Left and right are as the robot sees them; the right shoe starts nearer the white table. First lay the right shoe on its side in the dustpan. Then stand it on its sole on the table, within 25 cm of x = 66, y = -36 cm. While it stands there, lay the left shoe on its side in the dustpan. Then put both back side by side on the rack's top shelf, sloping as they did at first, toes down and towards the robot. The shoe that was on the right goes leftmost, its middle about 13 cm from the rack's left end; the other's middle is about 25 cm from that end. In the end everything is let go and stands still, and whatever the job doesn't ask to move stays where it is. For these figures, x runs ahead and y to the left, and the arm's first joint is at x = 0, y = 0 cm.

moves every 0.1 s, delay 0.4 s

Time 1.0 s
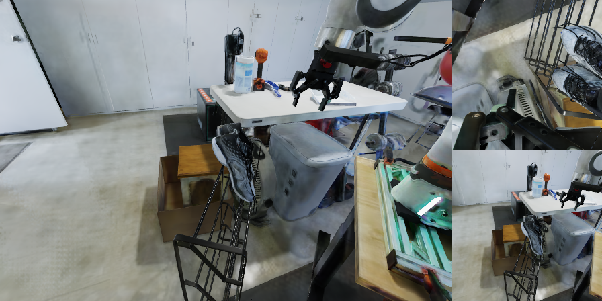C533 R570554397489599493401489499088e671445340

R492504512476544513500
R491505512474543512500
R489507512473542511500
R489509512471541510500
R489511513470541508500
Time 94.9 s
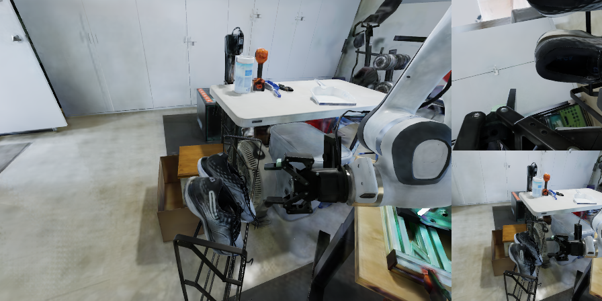C533 R526575335405523522518596478088e627451348

hold
hold
hold
hold
hold
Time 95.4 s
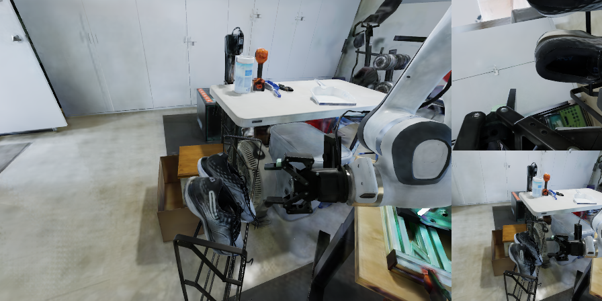C533 R526575335405523522518596478088e627451348

done
